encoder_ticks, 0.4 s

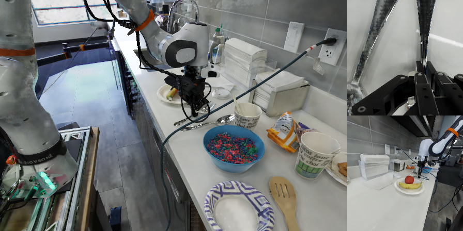R joints 9 18 5 -130 -3 148 -7, 521 135 13, 0 -1 -100, -40 92 -1, 9. Camera 296 -535 472, 16 82 -55, 97 -22 -4
2150,2249,2109,572,2017,3733,1963,9

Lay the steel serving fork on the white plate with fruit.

2155,2186,2118,577,2028,3667,1962,0
